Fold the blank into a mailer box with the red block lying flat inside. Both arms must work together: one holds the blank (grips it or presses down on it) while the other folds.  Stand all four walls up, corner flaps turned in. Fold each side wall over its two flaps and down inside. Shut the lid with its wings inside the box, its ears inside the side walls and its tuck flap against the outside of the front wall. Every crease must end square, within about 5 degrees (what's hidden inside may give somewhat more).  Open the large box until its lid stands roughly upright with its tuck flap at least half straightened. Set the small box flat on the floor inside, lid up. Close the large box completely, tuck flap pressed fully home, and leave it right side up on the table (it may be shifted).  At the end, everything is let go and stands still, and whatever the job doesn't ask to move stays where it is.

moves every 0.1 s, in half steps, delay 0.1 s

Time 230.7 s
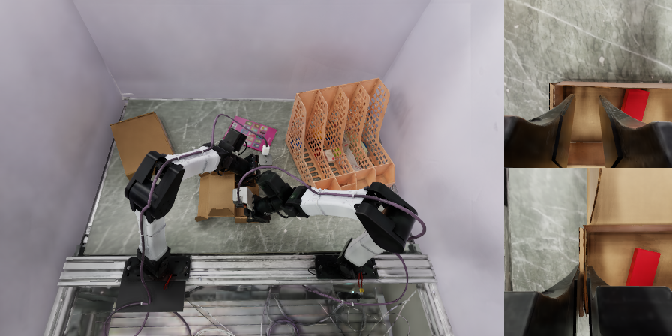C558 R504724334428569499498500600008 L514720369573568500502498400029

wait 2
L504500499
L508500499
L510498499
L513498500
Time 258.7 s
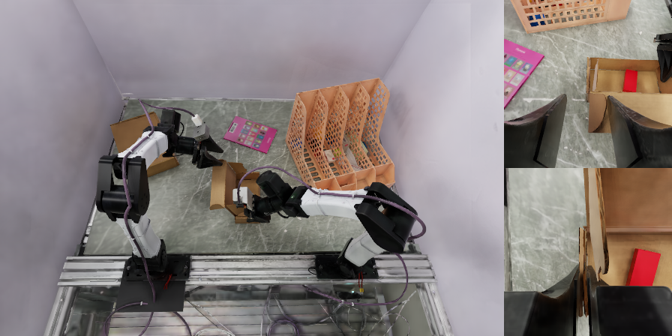C558 R504724334428569499498500600007 L484694378597522500501498400049

L498496492502500493500
L499492496
L499494496
L499490498
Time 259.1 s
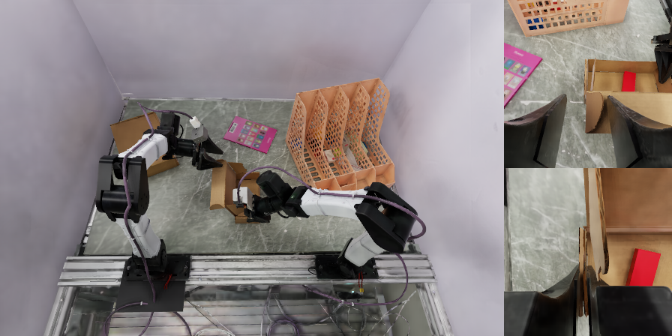C558 R504724334428569499498500600007 L484695377598519500500498400049

L497490499
L499494498
L500500500
hold
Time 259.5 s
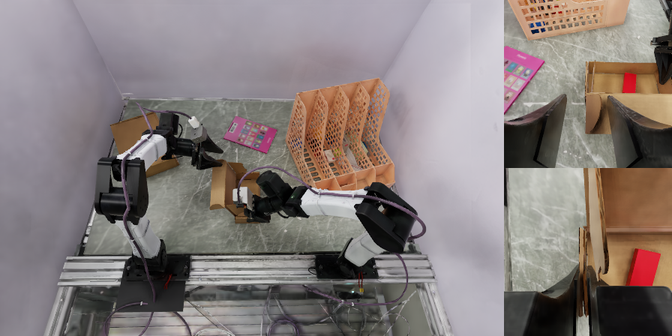C558 R504724334428569499498500600007 L484693377598518501501500400049

hold
hold
hold
hold
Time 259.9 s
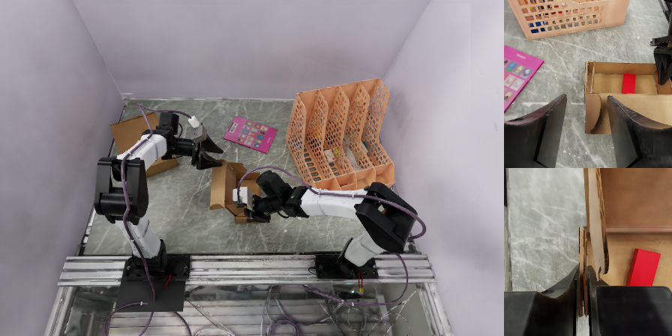C558 R504724334428569499498500600007 L484693377598518501501499400049

L500504500499500503460
L499504503499500503460
L499502503499500503462
L499502503499500503488
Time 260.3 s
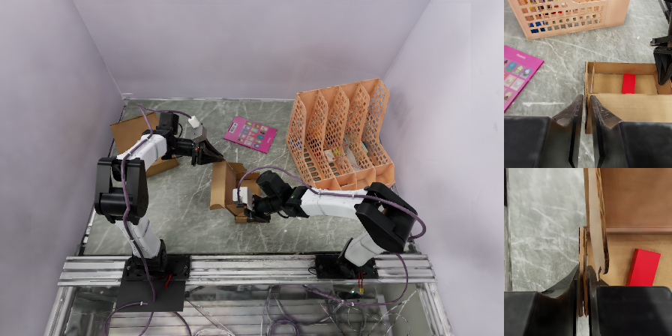C558 R504724334428569499498500600007 L484693377598518501501499400008

hold
L499502504
L499502504
hold
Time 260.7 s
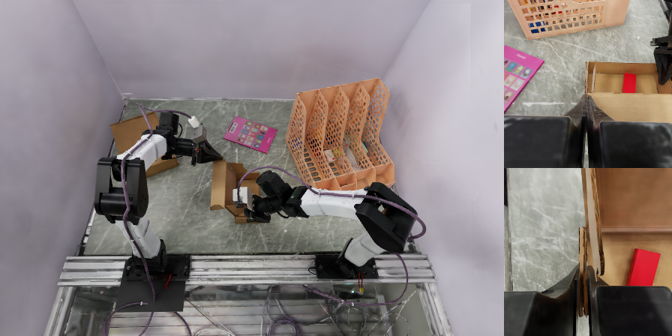C558 R505724334428569498498500600008 L484693377598518501501499400000

L499502504
L499504504
L499506504
L501506504
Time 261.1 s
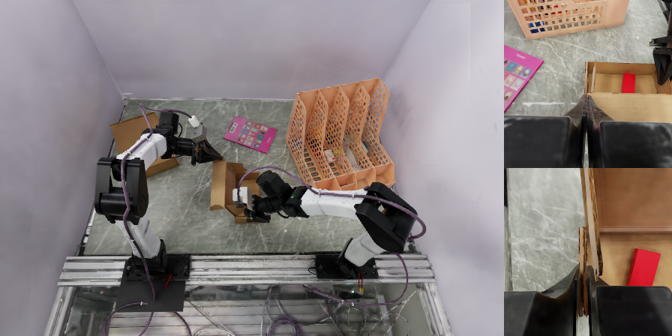C558 R504724334428569499498500600007 L484693377598519500501499400000

L501504504
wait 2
L504500499500500515500
L508498498498500528500
L510494499500500540500
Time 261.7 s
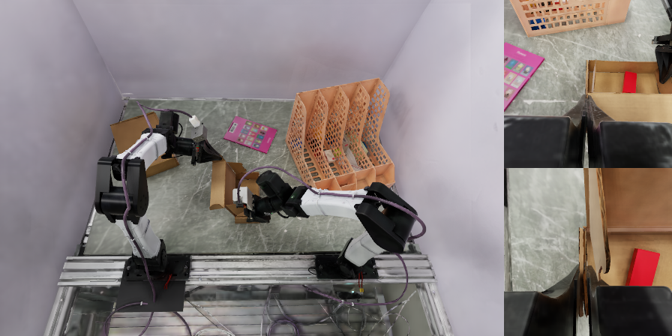C558 R504724334428569499498500600007 L483694378598520501501499400000

L511494496501500548500
L511496494499500551500
R501502496 L508498493500500552500
R501502496 L506498492500500552500
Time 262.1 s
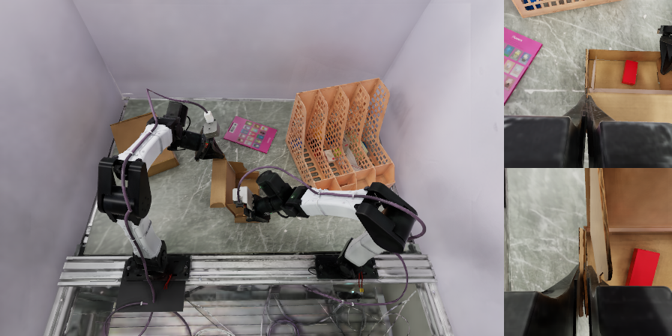C558 R504724334427569499498499600008 L485692378592540500501497400000

R501500496 L505502494500498552500
R501500496 L505504494498498553500
R501500496 L505506496498496553500
R501500496 L505506496498496553500
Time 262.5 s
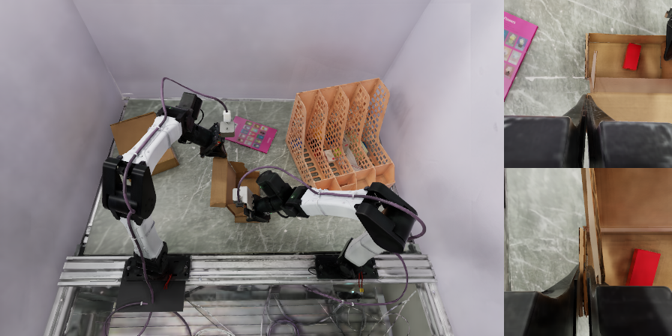C558 R504724334427569500499499600007 L488691378577564499500499400001

R501500496 L503506495498496553500
R501500496 L500504494498496553500
L500504494498496553500
L498504492498496553500
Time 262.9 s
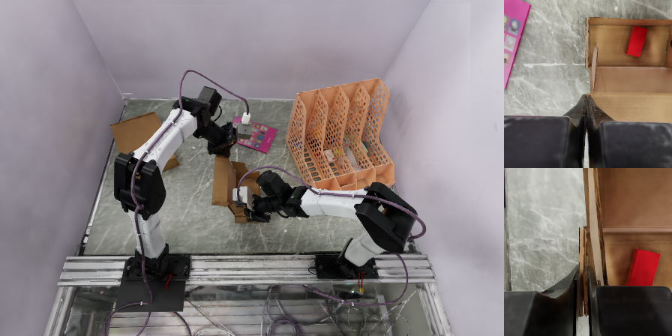C558 R504724334428569499499500600007 L491692378559581499500499400001

L498504492498496553500
L493502492498496540500
L487500492498496526500
L482500491499496515500
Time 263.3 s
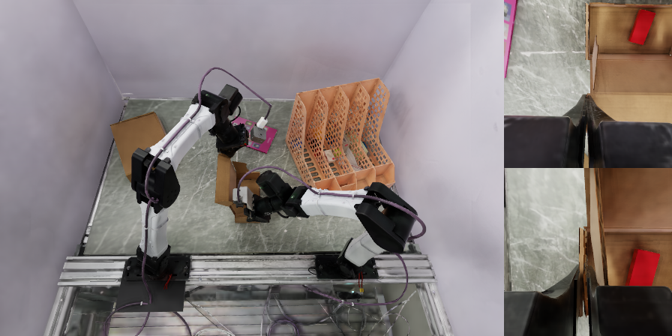C558 R504724334428569499499500600007 L493692378540592499499499400001

L487498492498496507500
L492498494
L494498495
L494498495
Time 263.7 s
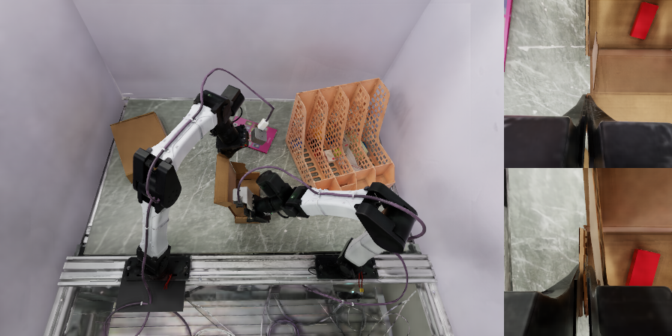C558 R504724334428569499499500600007 L492692378537593499500499400001

L497498497
L499496498
hold
hold
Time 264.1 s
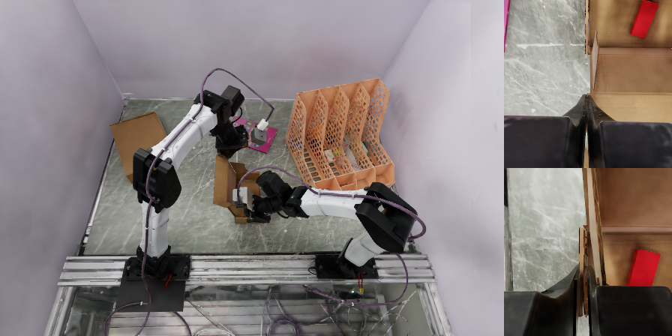C558 R504724334428569499498500600007 L491692378536593499501498400001

hold
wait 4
R499498503500500500517
R499498503500500500517
R499498503501500502515
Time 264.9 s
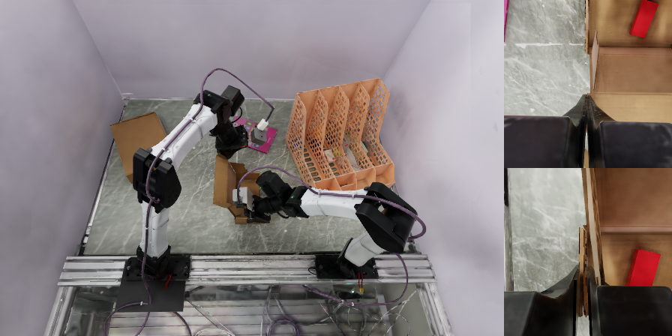C558 R504724334428569498498501600008 L491692377535594498501498400001

R495496506
R495496506
R496496508
R496496508
R496496508
R495498506
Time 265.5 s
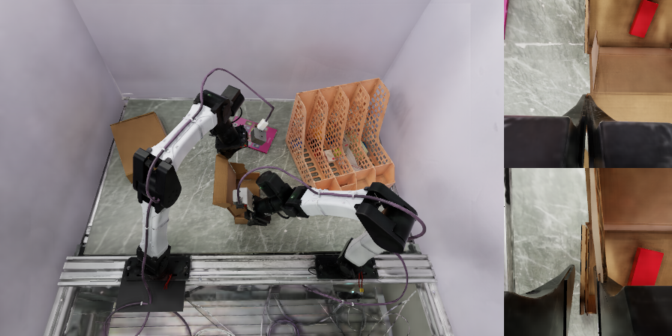C558 R505724333428570497498501600023 L491692377535594498501498400001

R497498503
hold
hold
R502502499
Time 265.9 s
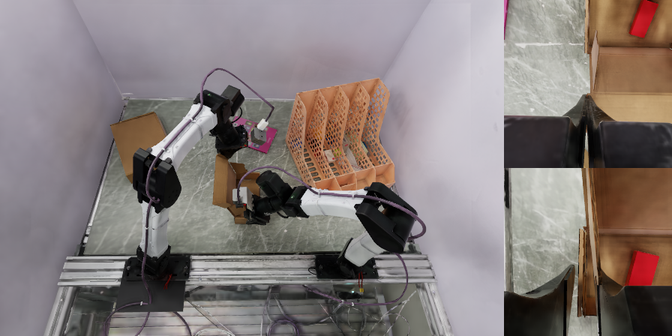C558 R504724334427568498498500600023 L491692377535594498501498400001

R504504499
R504504499
R503504497
R503504497
R503504497
R504504499
R503504497
R503504497
R503504497
R504504499
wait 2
R513488500
R525474500
R538462501
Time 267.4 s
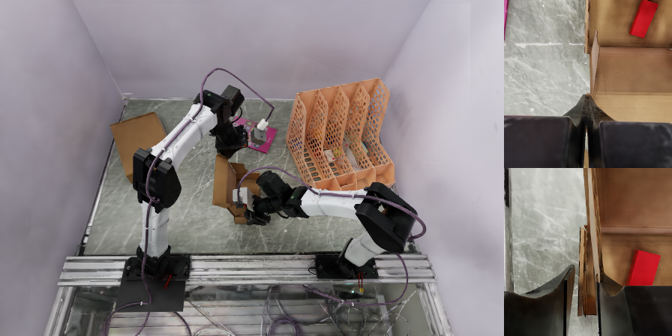C558 R504724334427568498498500600023 L491692377535594498501498400000

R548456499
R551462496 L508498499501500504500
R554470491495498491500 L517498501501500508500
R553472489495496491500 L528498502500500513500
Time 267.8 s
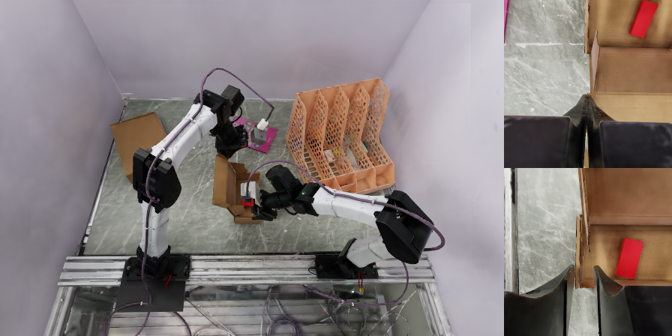C558 R509716335425566501499498600023 L491692377535594498501498400000

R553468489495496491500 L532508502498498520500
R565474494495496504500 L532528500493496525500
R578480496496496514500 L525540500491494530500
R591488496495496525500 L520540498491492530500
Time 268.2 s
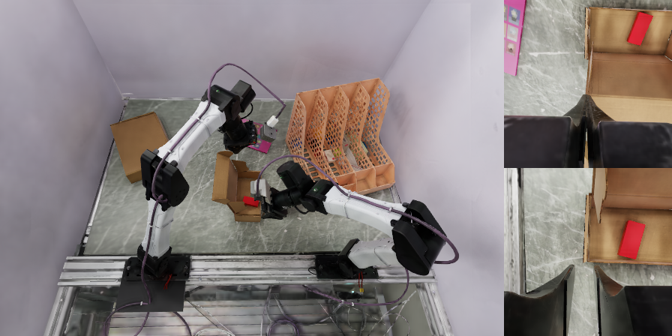C558 R518711336425566501500498600023 L499687378534594501499502400000

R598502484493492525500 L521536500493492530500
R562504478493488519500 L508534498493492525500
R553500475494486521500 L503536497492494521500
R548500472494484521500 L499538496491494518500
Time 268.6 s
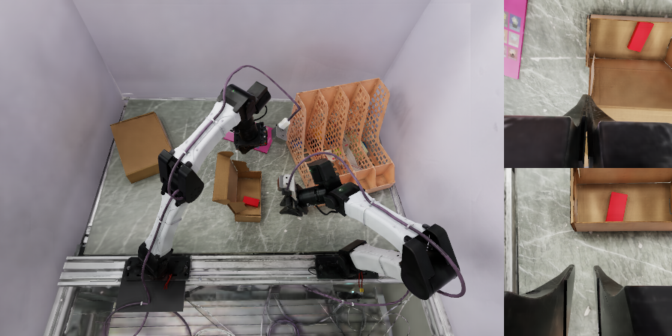C558 R532710338418557504503497600023 L504688378527596502499502400000

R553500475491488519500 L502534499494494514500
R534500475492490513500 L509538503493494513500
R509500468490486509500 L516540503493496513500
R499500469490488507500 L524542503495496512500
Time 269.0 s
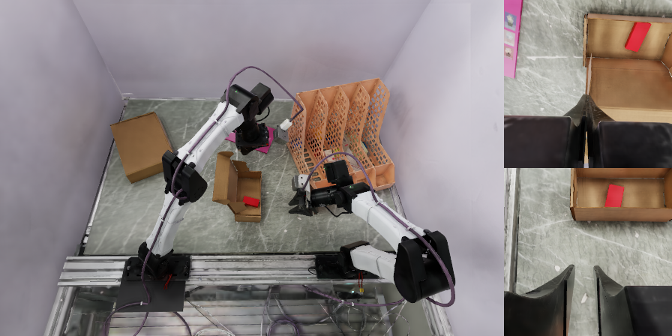C558 R539710339414551504502496600023 L505688378526597501500501400000

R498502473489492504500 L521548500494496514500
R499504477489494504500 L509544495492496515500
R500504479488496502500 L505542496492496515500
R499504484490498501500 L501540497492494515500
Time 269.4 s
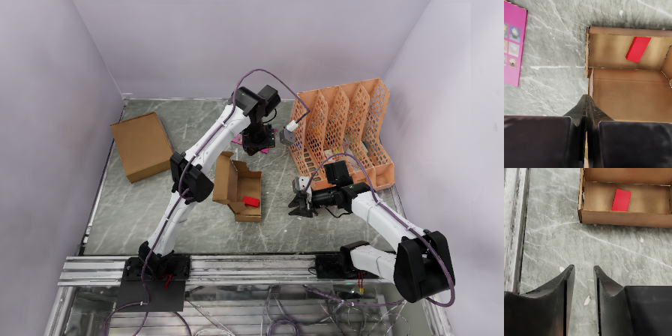C558 R539710337413549501499496600023 L510689378526597502500502400000

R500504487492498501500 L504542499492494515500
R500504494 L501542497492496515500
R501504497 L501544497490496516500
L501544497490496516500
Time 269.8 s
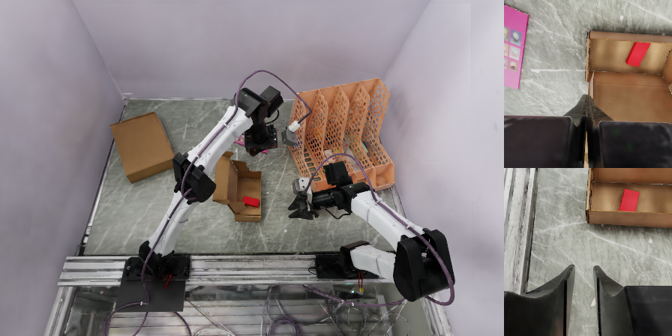C558 R539710335413549497497500600023 L512690378527596502500502400000

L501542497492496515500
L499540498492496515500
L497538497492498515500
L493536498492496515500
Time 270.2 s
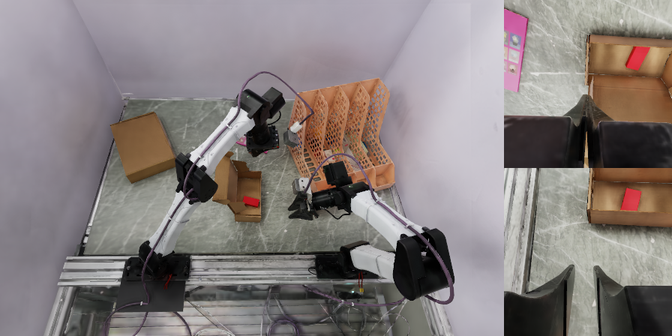C558 R539710334413549497497502600023 L513692378527596502500502400000

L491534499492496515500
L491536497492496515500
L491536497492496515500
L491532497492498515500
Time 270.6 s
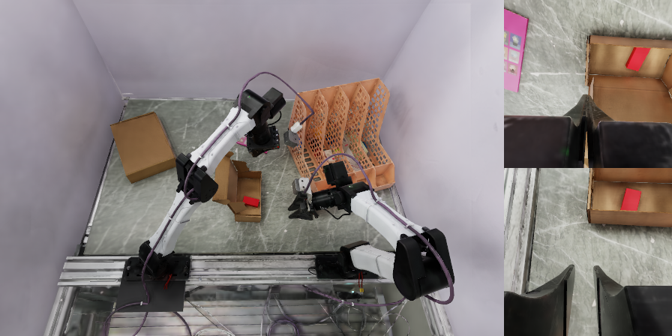C558 R539710334413549497497501600023 L514692378526597502501502400000

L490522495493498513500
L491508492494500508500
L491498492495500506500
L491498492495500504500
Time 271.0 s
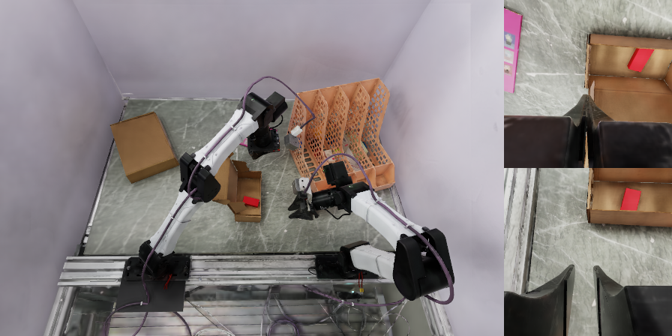C558 R539710335413549497497501600023 L513696379522598501502501400000

L493498492495500504500
L493498492495500504500
L493498492495500504500
L493498492495500504500
L493498492495500504500
L493498492495500504500
L493498492495500504500
L493498492495500504500
L493498492495500504500
L493498492495500504500
L493498492495500504500
L493498492495500504500
L493498492495500504500
L493498492495500504500
R489498499501502496500 L491494519496502493500
R477498501500502494500 L489490545500504479500
R480500502499504492500 L494490540500506481500
R488502502498504492500 L490500535500504487500
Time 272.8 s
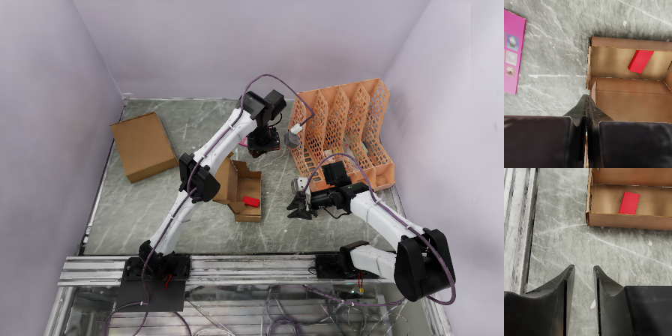C558 R537710335413549497496500600023 L514694381526596502502501400000

R500504506498508494500 L495512516496506495500
R501504504498506494500 L503518503496508499500
R501502504499504496500 L504516501496508499500
R501504502 L503514501497506499500
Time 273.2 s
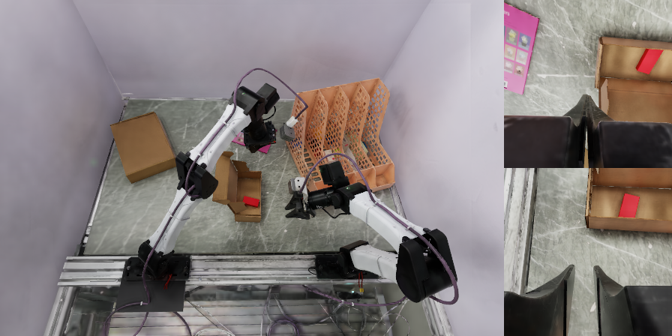C558 R536710335413550498497500600023 L512694384530595502502502400000

L500510500
L497506499
hold
L500492506
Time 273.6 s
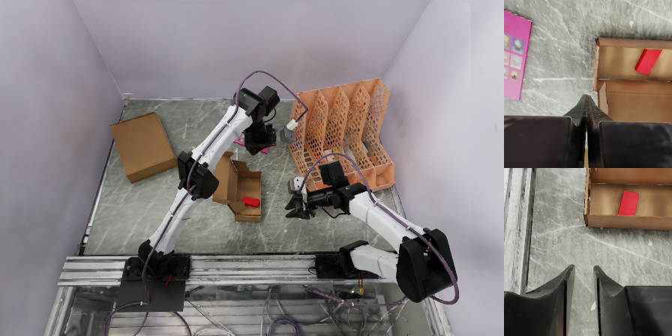C558 R536710335414551498498501600023 L512696383529596499500499400000

L503482510507498496500
L504480511507498496500
L504480511507498496500
L503484510505498496500
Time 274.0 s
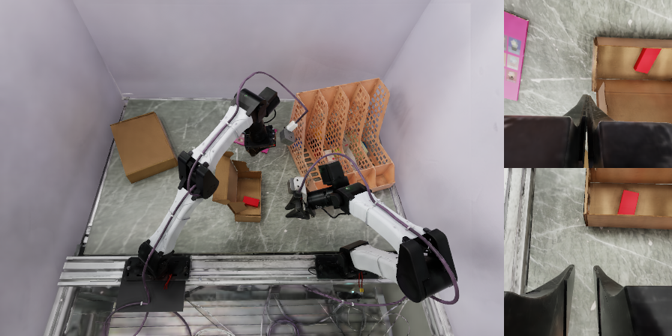C558 R536710335414551498499501600023 L513696383530596499499499400000

L496502501
L496508499
L496508499
L497508497
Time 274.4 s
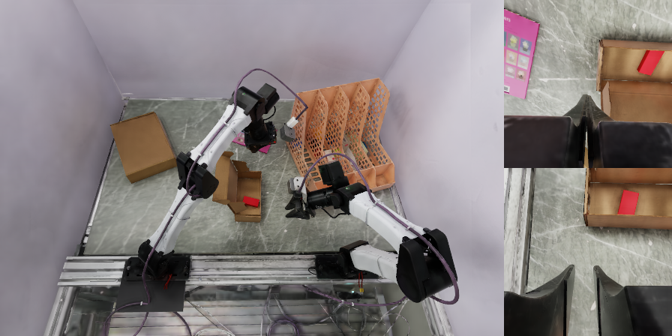C558 R536710335414551498499501600023 L513694385532595502500502400000

L497510497
L496514495495500504500
L496514493495500504500
L496512493495500504500
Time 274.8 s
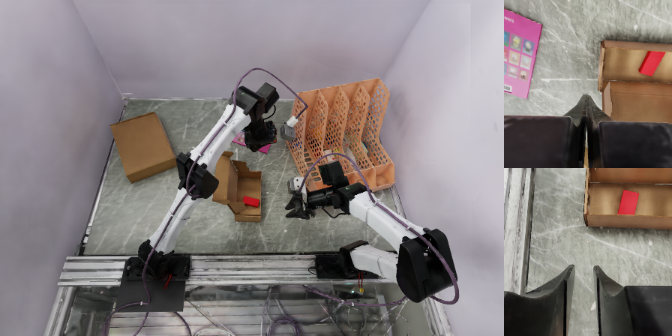C558 R536710335414551498499501600023 L513694385532595502500503400000

L496510493495500504500
L496506495
L496504495
L496504495
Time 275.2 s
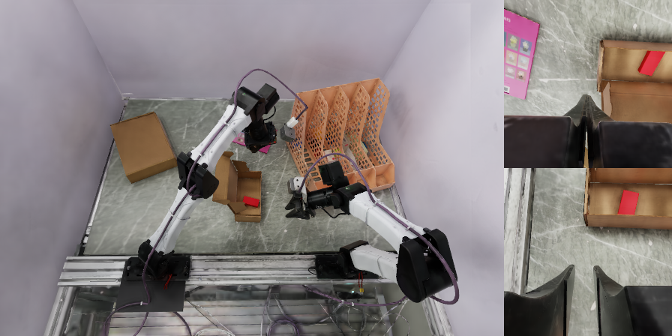C558 R536710335414551498499501600023 L513695385531595501500501400000

L496502495
L496500495
L496500495
R489498499501502496500 L498500507496502493500
R477498499500502494500 L499498517493504483500
R467498502501504489500 L500496527492504475500
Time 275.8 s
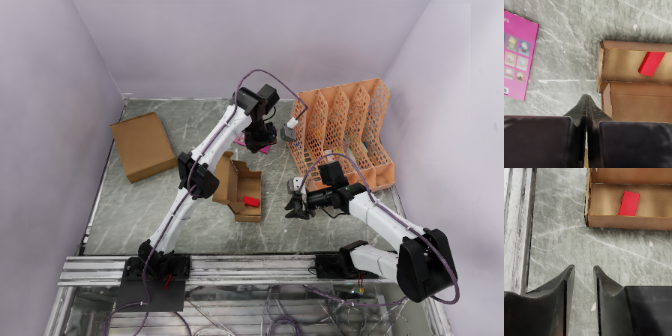C558 R535710334414552497497501600023 L513696385532595500500501400000

R468500510500508487500 L501494531491506471500
R472498517500512487500 L482492529490510469500
R482496522501514491500 L488492516498510473500
R479492528501514491500 L469492514501508470500
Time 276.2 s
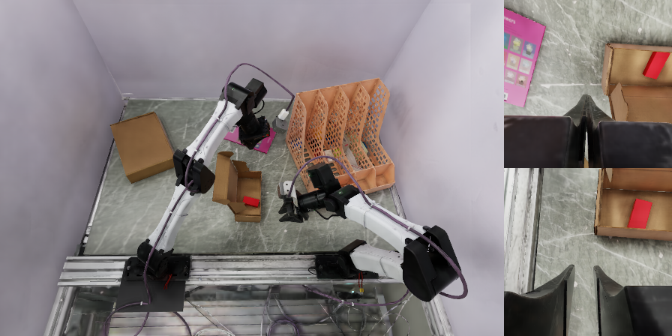C558 R531711332417556495495502600023 L510696390542590496501495400000

R481490527504512492500 L467492508504508472500
R474490525504510492500 L465464534523506455500
R472490526503510491500 L482428596554504433500
R472488526504510492500 L493438605555504434500
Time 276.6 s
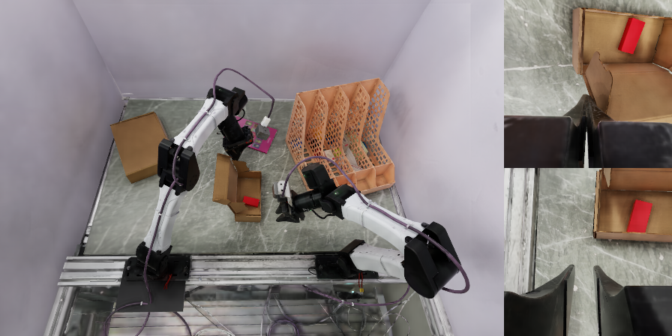C558 R528711332419559496497502600023 L496702382543587477503473404000

R471488528504512492500 L485454604552504438500
R471488526506512492500 L481464600550506440500
R472488526506512492500 L486468588548508447500
R471488526506512492500 L477468572550506446500
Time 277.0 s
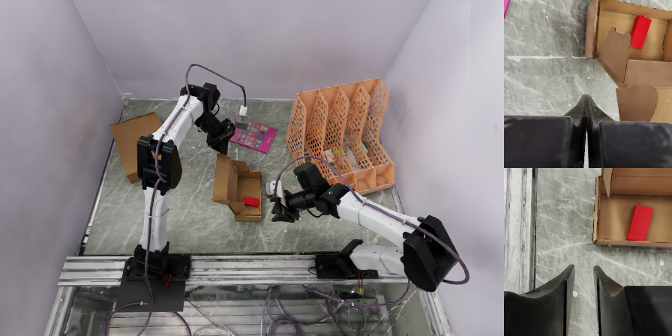C558 R525711332422562497498503600023 L487701387559578481503475403000

R471488528506512492500 L473470553554506445500
R471488528504512492500 L475476539553506448500
R475490527505510494500 L467476542556504446500
R479490526505510496500 L463480548559504448500
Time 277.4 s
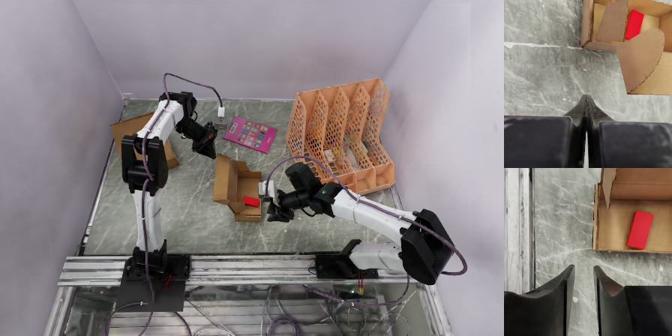C558 R521711332425566498499502600023 L476703384574565482502472404000

R483492524506508498500 L465486542556504453500
R481490525506508498500 L487484519554504460500
R477490526506508498500 L510482491552504467500
R479490526506508498500 L524478490550506474500
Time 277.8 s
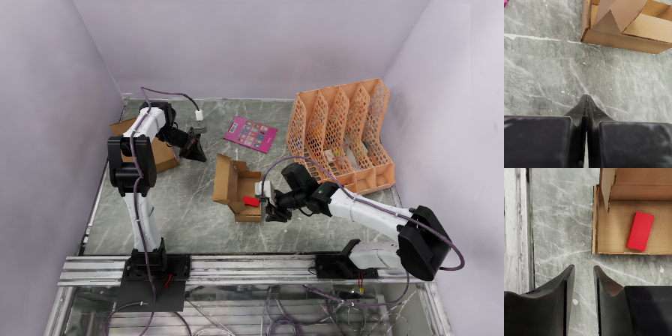C558 R519712332426568498500503600023 L468706381585551486500474404000

R478490524506508498500 L525474492555504476500
R478490524506508498500 L525480494557502476500
R478488524506506500500 L522492495552502479500
R479488526506506500500 L517492501551500482500
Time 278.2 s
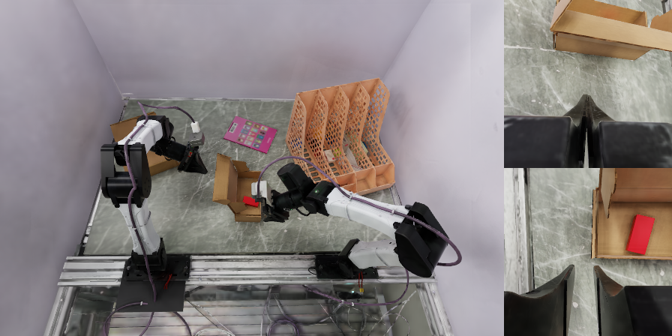C558 R518713332428569498500503600023 L470705370589544486498475403000

R481490525506506500500 L515492514553500481500
R480490523506506500500 L514496510549498482500
R480490523506506500500 L511494515550498484500
R482488522506508500500 L511492528550498486500
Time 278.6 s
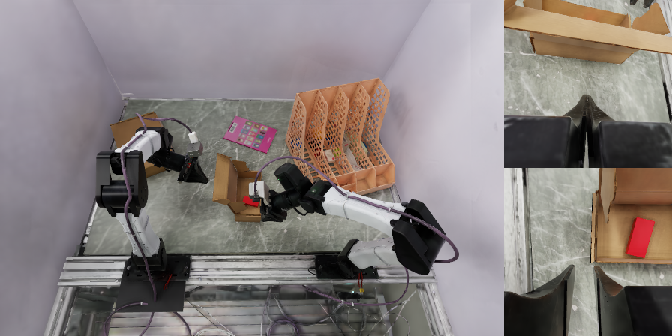C558 R517713333428570498500502600023 L472706361591539487496475403000

R481486525506508500500 L516492539551498488500
R478488524506508500500 L521494546548500491500
R478490524504506501500 L525496547546500492500
R478492524504506501500 L530494547544500492500
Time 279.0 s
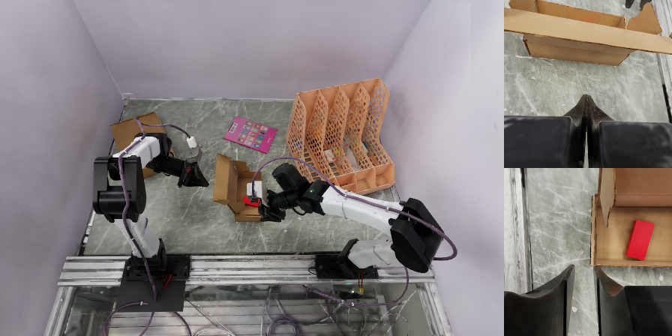C558 R515714333429571499500502600023 L472706358592537489497479402000

R478490524504506501500 L532494542542500493500
R478488522506506500500 L534490542541500491500
R478486522506506500500 L531488545541500491500
R482488522506506500500 L525488547539500492500
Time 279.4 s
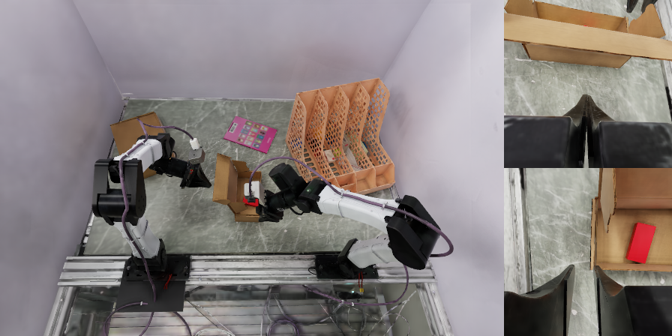C558 R514714333430571498500503600023 L474707358592538490497480402000

R484488524506508500500 L521488548539500492500
R488490523504508501500 L518488545539500492500
R488488523505506503500 L516488543539500492500
R488488521505506503500 L518486543539502492500
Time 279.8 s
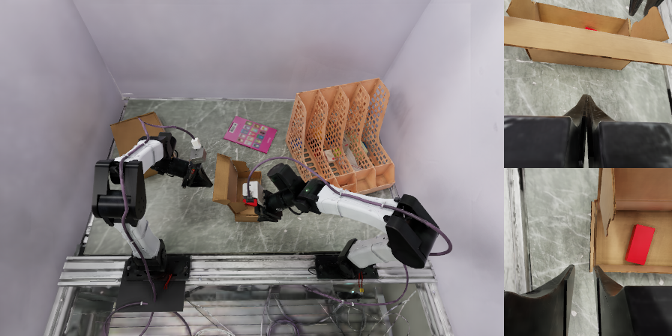C558 R513714333431572499501502600023 L475707358592538490498480402000

R490490520505506503500 L516486543539502492500
R494492514504504501500 L516486543539502492500
R497496509 L510492545536500493500
R499498504 L508496544532500494500
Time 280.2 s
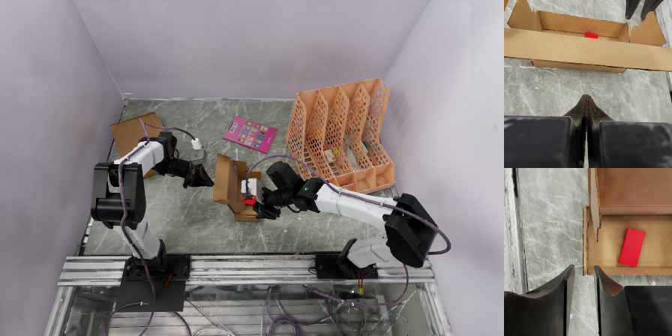C558 R512713335430571502503500600023 L477705358593537492497485401000

L503500541526500496500
L503502535522500497500
L501502529518500498500
L499504523515500500500
